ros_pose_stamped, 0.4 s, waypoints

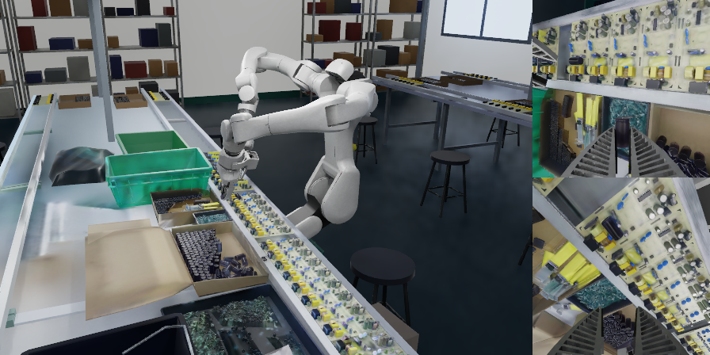R 412 -53 174, 33 45 -83, -82 57 -1, 38. L 491 85 156, 0 -52 -86, -4 86 -51, 15. Camera 912 1686 826, -32 -88 -34, -94 34 0
right_pose: {position: {x: 0.4115, y: -0.0530, z: 0.1738}, orientation: {x: -0.445, y: 0.847, z: 0.128, w: 0.261}}
right_gripper: {position: 0.0383}
left_pose: {position: {x: 0.4915, y: 0.0849, z: 0.1559}, orientation: {x: 0.021, y: -0.963, z: 0.267, w: 0.008}}
left_gripper: {position: 0.0153}

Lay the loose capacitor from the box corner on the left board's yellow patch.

right_pose: {position: {x: 0.4250, y: -0.0256, z: 0.2022}, orientation: {x: -0.571, y: 0.721, z: 0.125, w: 0.372}}
right_gripper: {position: 0.0402}
left_pose: {position: {x: 0.4688, y: 0.0548, z: 0.1671}, orientation: {x: -0.150, y: -0.928, z: 0.341, w: -0.016}}
left_gripper: {position: 0.0003}
